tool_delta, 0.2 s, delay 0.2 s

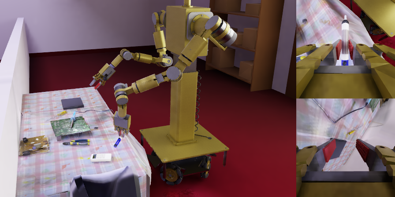R -418 717 2240, -68 70 -22, -46 -64 -61, 51. L -160 848 1684, -7 84 53, 95 22 -22, 18. Base. Camera 907, 0 34 94, 100 0 0

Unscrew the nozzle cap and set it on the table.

R500498501500500500501 L516493483517522493482 B500500502
